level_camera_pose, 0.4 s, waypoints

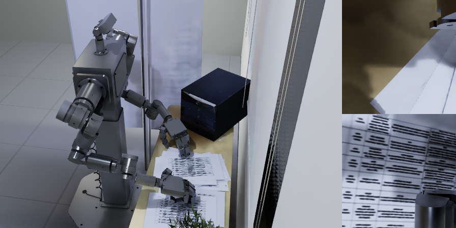R 24 1337 1247, -10 97 22, -86 -20 47, 91, tips -59 -42 149, -89 -149 147, -59 -158 143, -6 -90 63. L 24 1347 1627, -15 99 3, 81 14 -57, 95, tips -60 62 142, -80 166 130, -60 197 128, -11 105 32. Camera 1374, 0 56 83, 100 0 0
R506834562490597522414480547091t500500500i500500500m500500500r500500500 L506837657485599503581514443095t500500500i500500500m500500500r500500500

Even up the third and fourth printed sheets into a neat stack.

R506834563489597522414480547096t500499500m500499500 L506837657485599503581514443097
